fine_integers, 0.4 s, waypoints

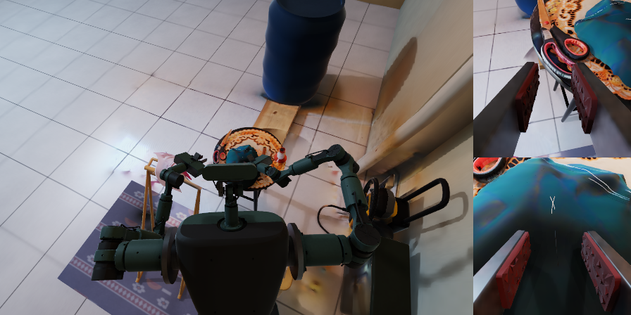R 528 -80 50, 60 36 -72, 52 -86 0, 34. L 526 163 103, 61 -50 -61, -63 -78 0, 21. Camera -110 -21 1241, 49 0 -87, -3 -100 -2
52828,-8032,4961,-26389,-7357,-10741,3369,52582,16332,10316,24374,-8617,11908,2085

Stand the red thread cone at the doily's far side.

52918,-8596,7940,-26380,-7211,-10841,6970,52552,16319,10296,24379,-8637,11902,2037
